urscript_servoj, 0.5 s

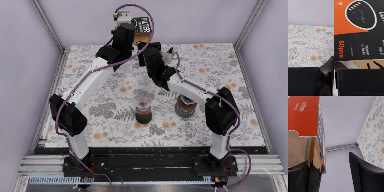R joints 42 108 88 5 33 97, 472 39 290, 97 15 -21, -21 -5 -98, 54. L joints -33 105 108 -29 -38 -13, 477 116 334, 94 13 -32, 12 -99 -5, 2. Camera -181 9 953, 51 2 -86, 0 -100 -2
servoj([0.7280, 1.8859, 1.5299, 0.0920, 0.5711, 1.7010]) # right
rq_move(95) # right
servoj([-0.5786, 1.8310, 1.8912, -0.5050, -0.6663, -0.2283]) # left
rq_move(249) # left

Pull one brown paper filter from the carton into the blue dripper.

servoj([0.7364, 1.8672, 1.5493, 0.0762, 0.5862, 1.7056]) # right
servoj([-0.5778, 1.8356, 1.9063, -0.5418, -0.6556, -0.2333]) # left
rq_move(255) # left
